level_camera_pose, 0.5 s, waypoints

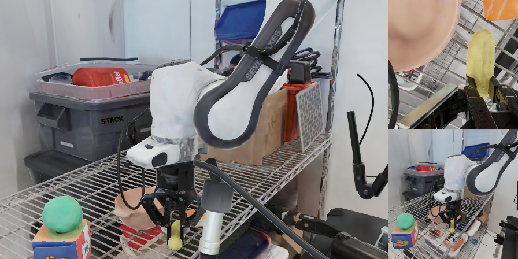R -37 426 685, 0 100 -2, 100 0 -7, 21. Camera 447, 0 28 96, 100 0 0
R491606421500600498600500493021

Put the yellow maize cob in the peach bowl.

R490589423500600500600500492000
